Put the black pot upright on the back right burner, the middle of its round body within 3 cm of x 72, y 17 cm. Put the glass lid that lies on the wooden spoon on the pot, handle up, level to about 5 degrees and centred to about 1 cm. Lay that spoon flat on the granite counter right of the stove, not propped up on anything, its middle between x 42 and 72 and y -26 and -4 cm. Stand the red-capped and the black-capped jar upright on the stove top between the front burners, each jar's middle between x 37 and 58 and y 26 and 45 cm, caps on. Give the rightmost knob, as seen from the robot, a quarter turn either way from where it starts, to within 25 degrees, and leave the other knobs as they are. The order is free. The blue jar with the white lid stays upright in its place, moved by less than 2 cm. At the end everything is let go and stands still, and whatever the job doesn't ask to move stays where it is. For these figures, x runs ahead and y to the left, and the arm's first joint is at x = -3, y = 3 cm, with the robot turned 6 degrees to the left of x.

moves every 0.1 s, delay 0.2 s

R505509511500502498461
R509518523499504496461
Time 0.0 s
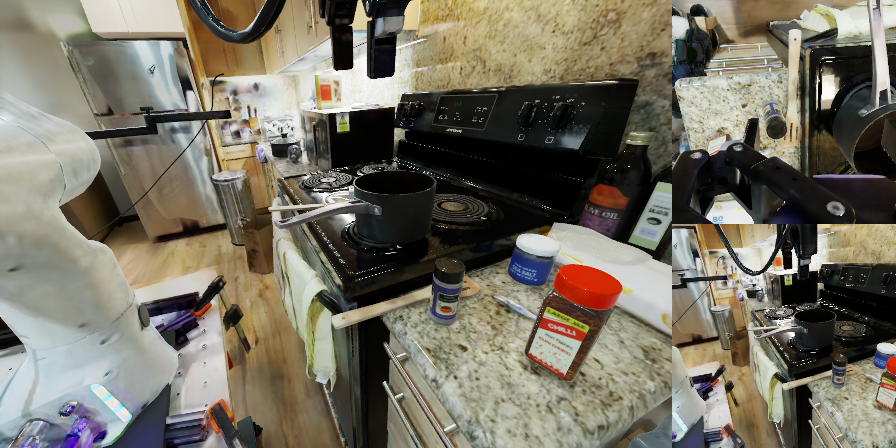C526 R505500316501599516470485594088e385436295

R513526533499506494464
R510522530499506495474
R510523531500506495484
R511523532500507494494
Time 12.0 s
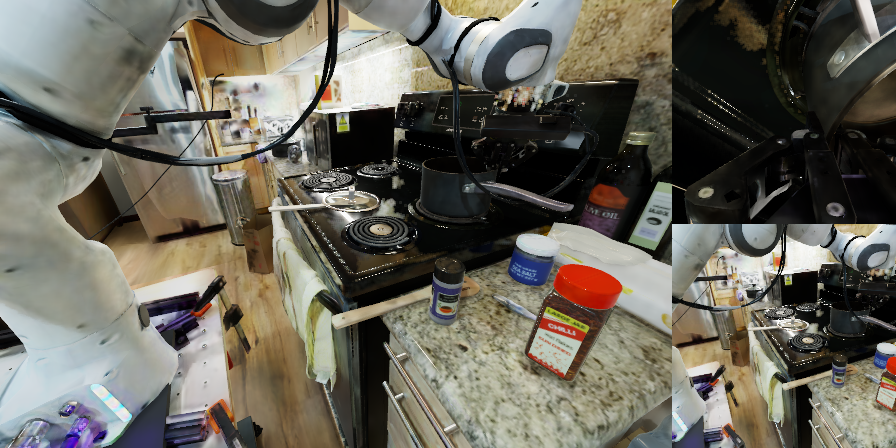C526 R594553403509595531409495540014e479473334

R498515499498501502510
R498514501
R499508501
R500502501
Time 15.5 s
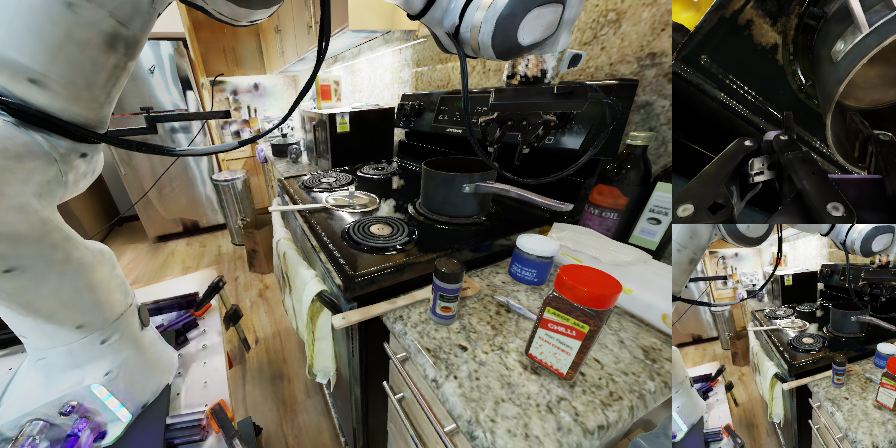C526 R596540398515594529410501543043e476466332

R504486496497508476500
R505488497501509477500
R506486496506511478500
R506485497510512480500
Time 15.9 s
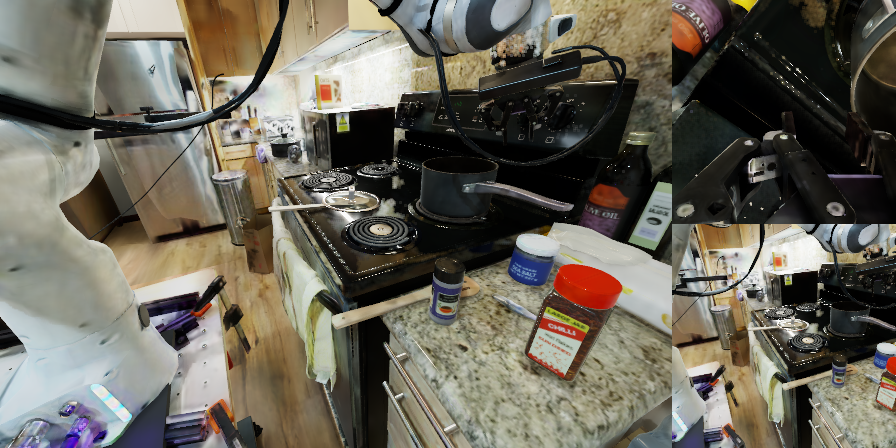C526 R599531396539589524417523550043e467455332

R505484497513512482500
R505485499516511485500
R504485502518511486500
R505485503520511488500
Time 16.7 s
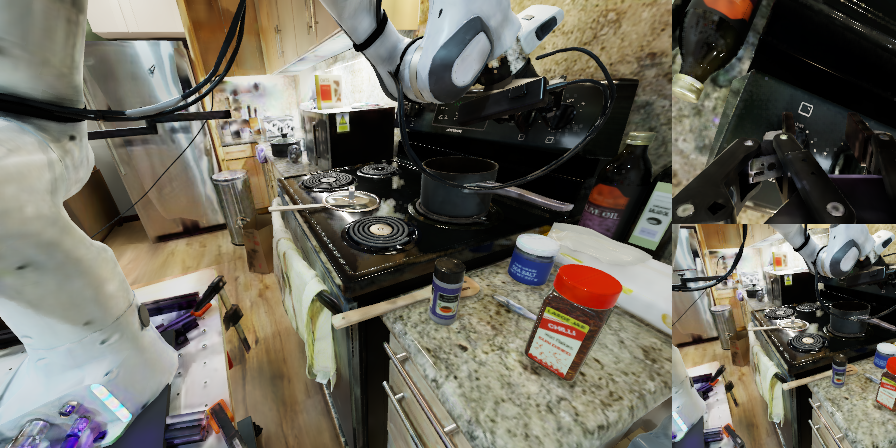C526 R605522393572562531443527577043e461450331

R509489507524509491500
R511491507524509491500
R513492506524509491500
R512495506518507494500
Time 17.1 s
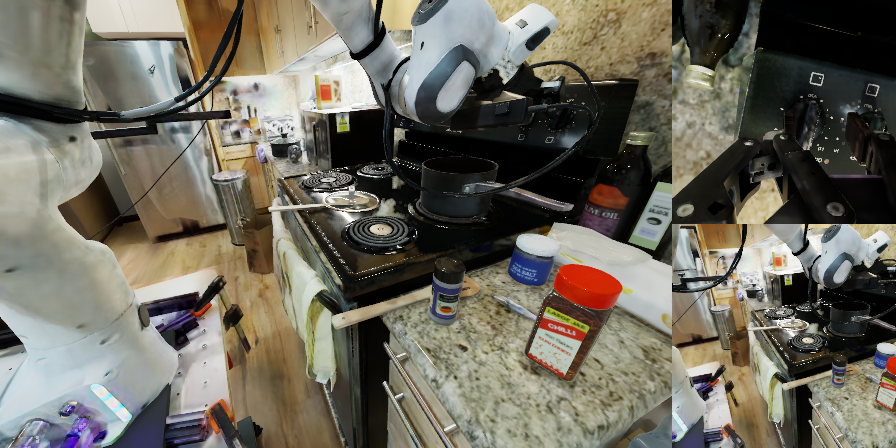C526 R605517392580548536453514587043e463451329

R510498507512504496500
R508499508507502498500
R508497508504500498500
R508496508503500498500
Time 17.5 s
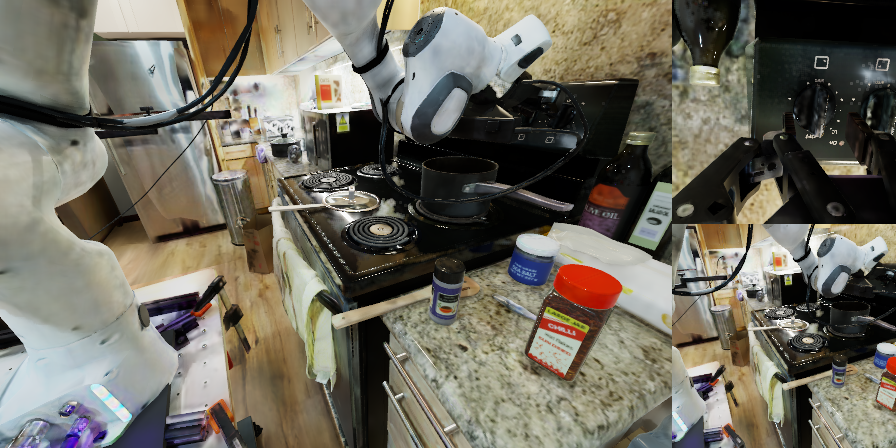C526 R606517392585538536460502592043e466454328

R508497507503500498500
R508498506
R507500505
R506501503
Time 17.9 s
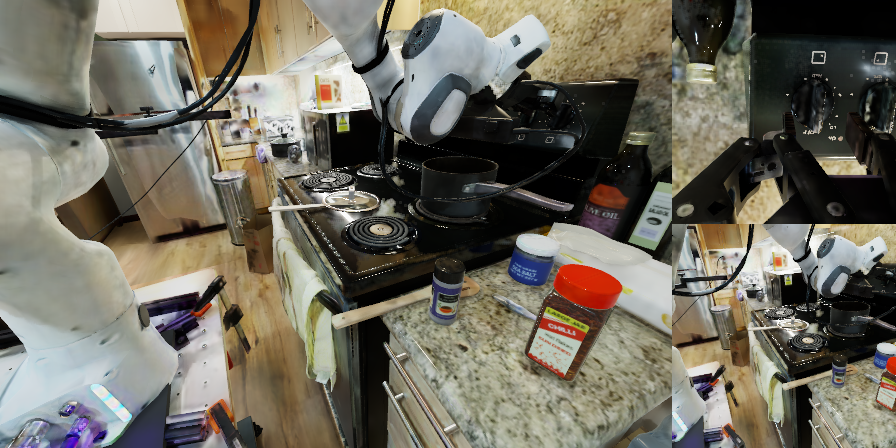C526 R607516393585536537460500592043e467454327

R504500502
R502500501
R500499500
R498499500
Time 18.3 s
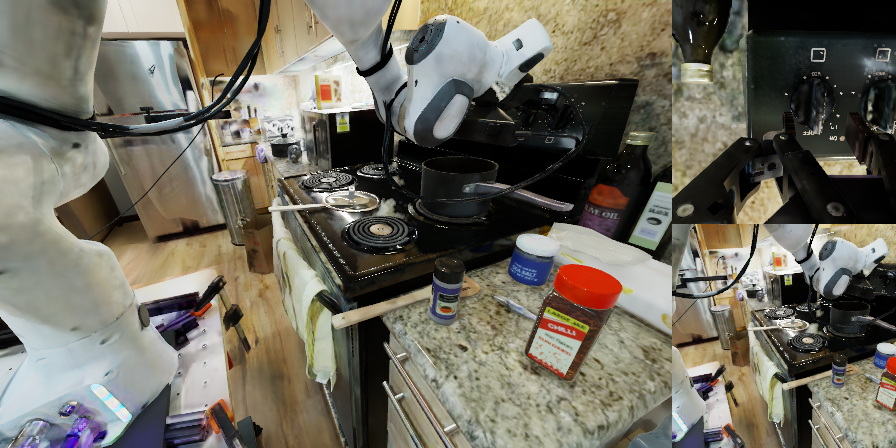C526 R609516394586535538460499592043e469456328

R498499500
R497500499
R498500499
R498500499
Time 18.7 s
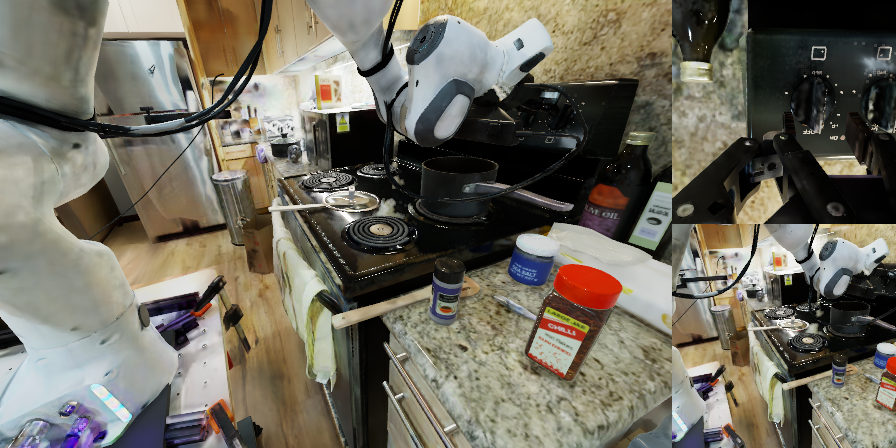C526 R609516394586535538460499592043e469456328

R498500499
R498500499
R498500499
R498500499
R498500499
R498500499
R498500499
R498500499
R508502506500500498500
R516505512501500496500
R523506516502500495500
R526507517502500494500
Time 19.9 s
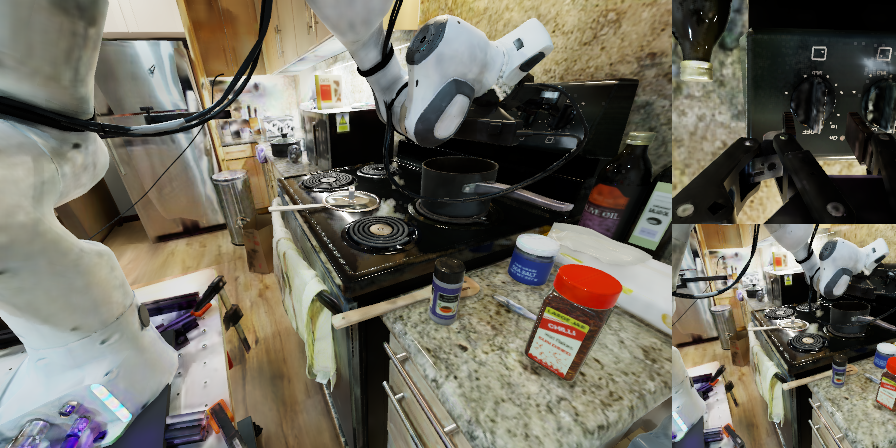C526 R609516394586535538460500592043e470457328

R529508515502500495500
R529508513501501495500
R527506511501501496500
R525505510501501496500
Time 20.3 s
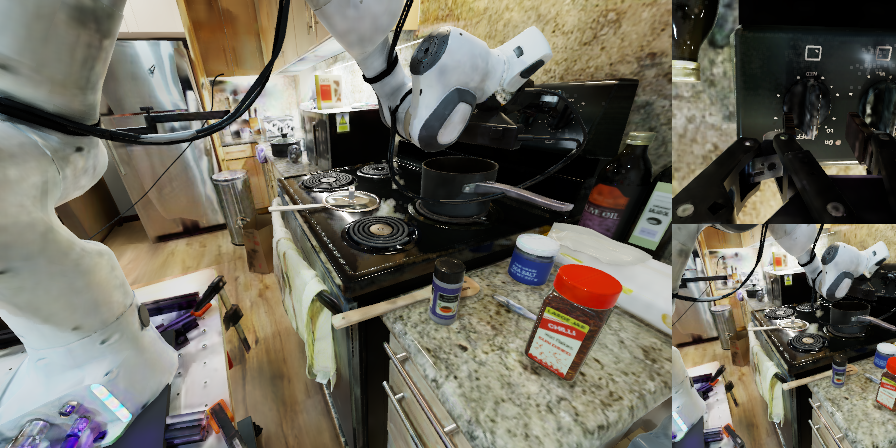C526 R612517398586532538460499591043e472461330

R522504510501500497500
R520504508
R519505507
R518505508
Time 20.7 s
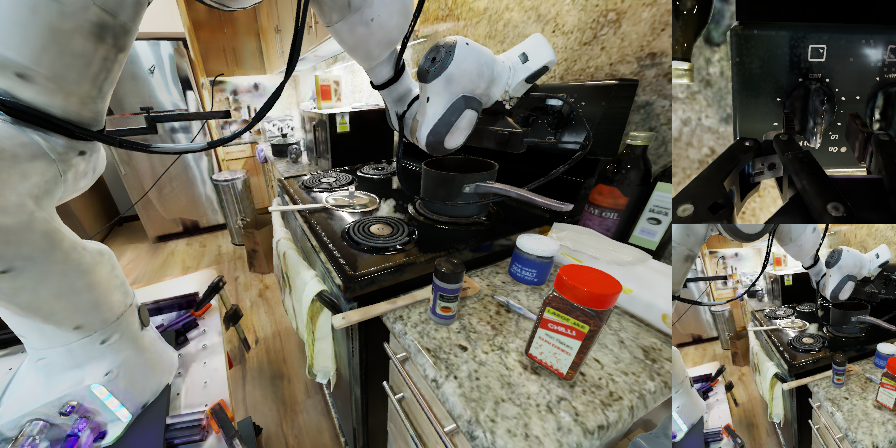C526 R616518399587530538460499592043e475465332

R516506508
R515506508
R513506506
R512505505
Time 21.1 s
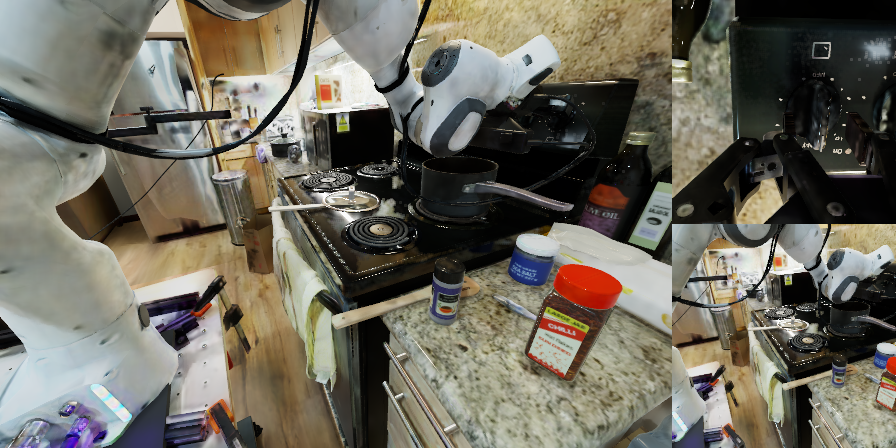C526 R619518400588529538460499592043e477467332

R510505505499500499460
R510505505499500500460
R509505505499500500462
R508504504500500500472
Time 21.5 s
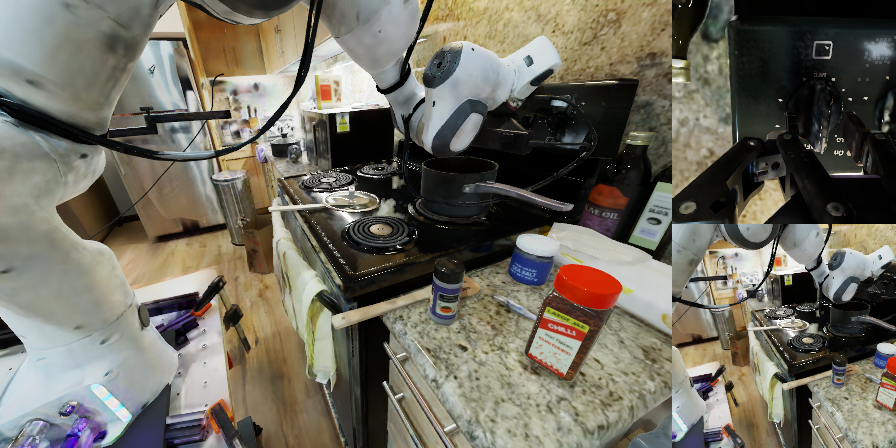C526 R619518400588529538460500592034e477468333

R506502502500500499482
R506501500500500499490
R506501500500500500490
R506501500500500500490
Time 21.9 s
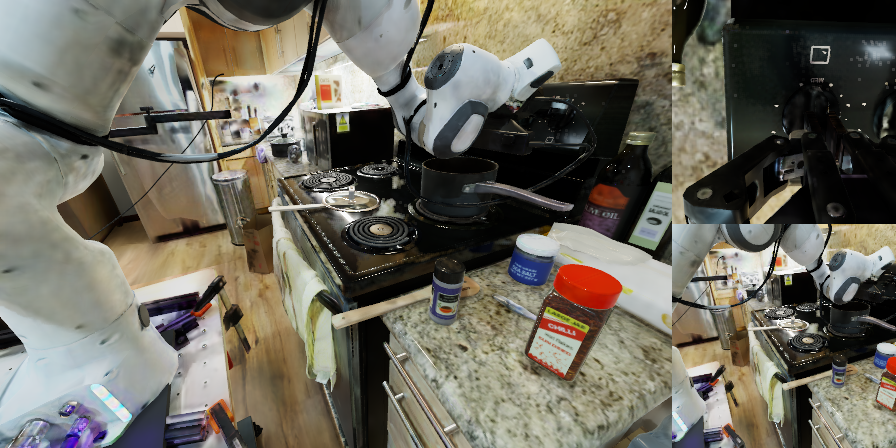C526 R620519402588529538460500592011e477469334

R506501500
R506501500
R506501500
R506501500
R506501500487496494490
R506501500473491488490
R506501500455485480490
R506500500443481475490
R506500501436479472490
R505500501433478471490
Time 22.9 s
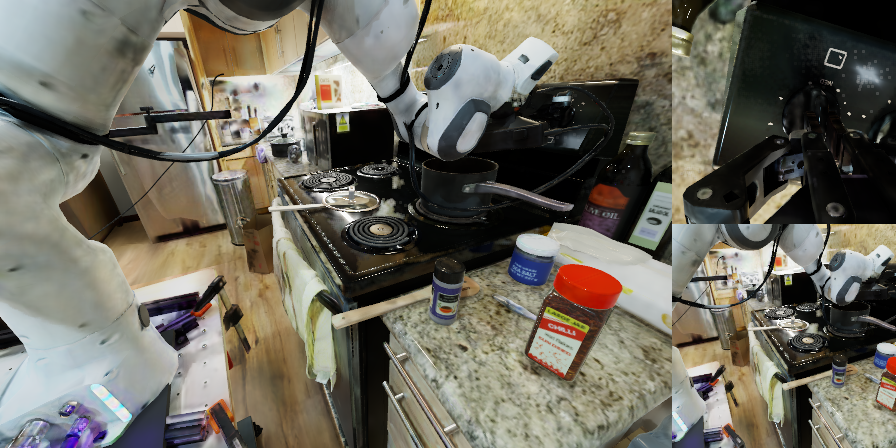C526 R620520401588529538454531583011e476469336

R505499502434478471490
R505499502437479472490
R505499503449483478490
R505499504461487483490
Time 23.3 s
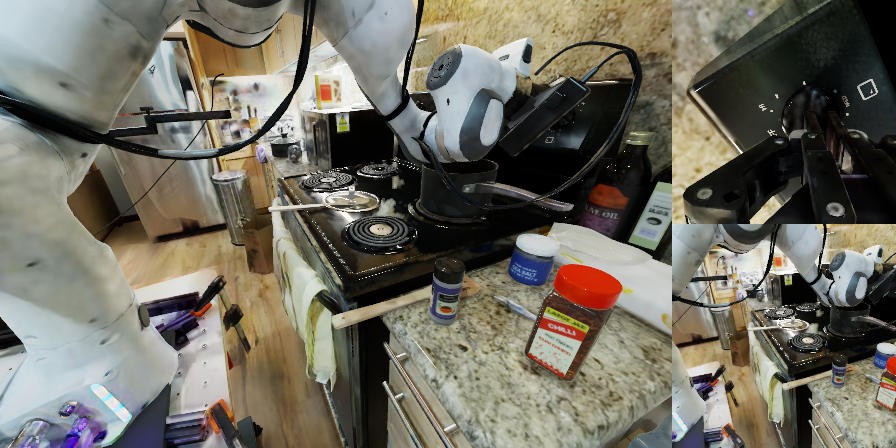C526 R620520401588529538458585532011e474469341

R505499504477491489490
R504499504488495494490
R504499505495497497527
R504499505498498498527
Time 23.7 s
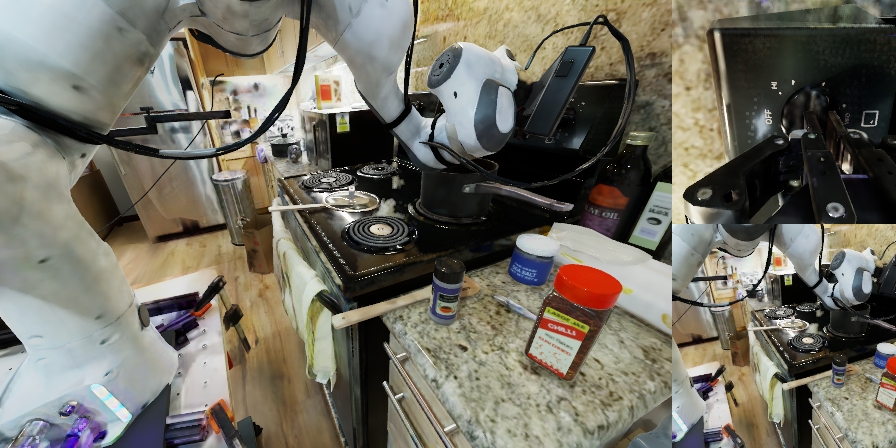C526 R621520400588530537471595492011e473470344

R504499505499498499525
R503502501499499500515
R502504498500500500506
R501503495
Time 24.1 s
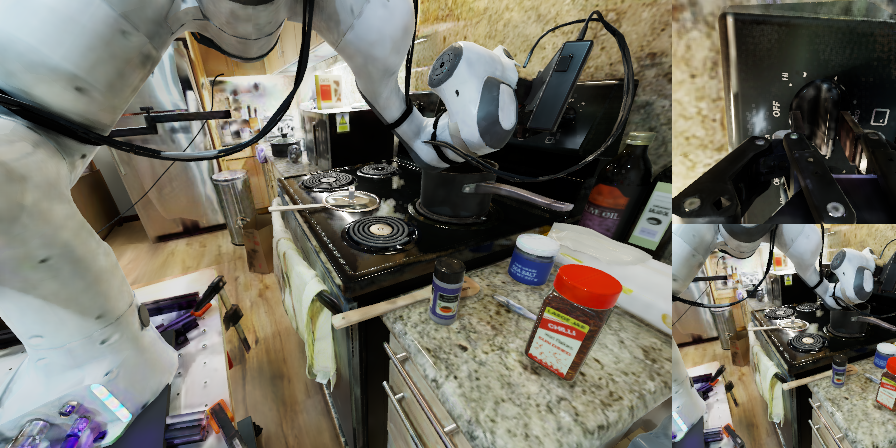C526 R621519403588528538474596488035e474471344

R500502496
R499500498
R499499499
R498499500
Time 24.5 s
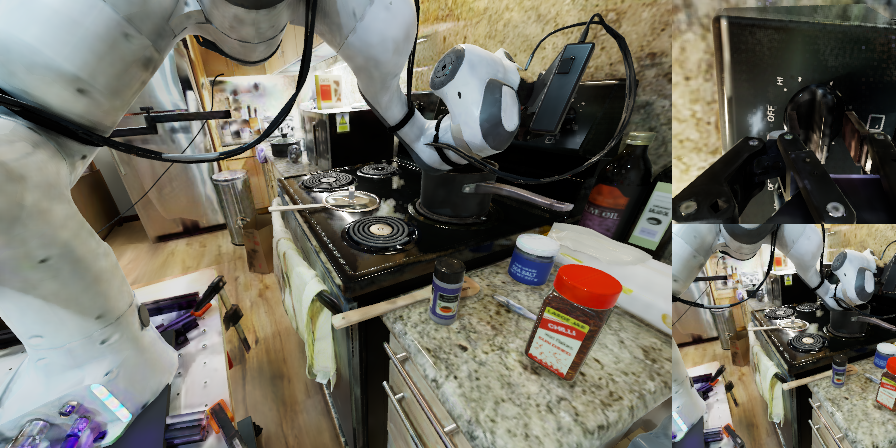C526 R622520402588529538474596487038e474472344

R498498500
R498498500
R498499500
hold
